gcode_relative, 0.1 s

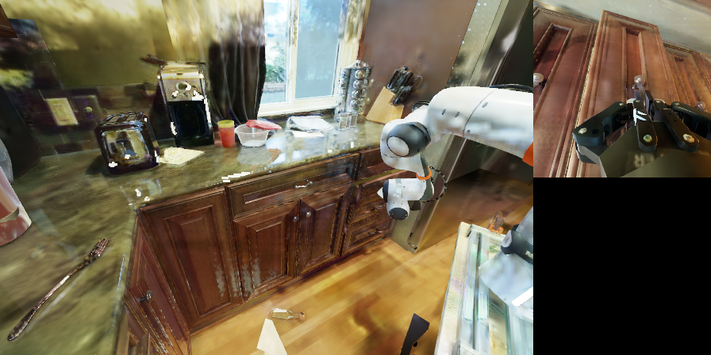R 373 -603 -287, 25 -95 -15, -27 8 -96, 9. Camera 205 602 336, 62 -62 -48, -72 -70 -3

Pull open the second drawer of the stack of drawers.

G91 G1 X-13.4 Y5.0 Z0.1 A-0.1 B0.3 C-0.7 S0.2
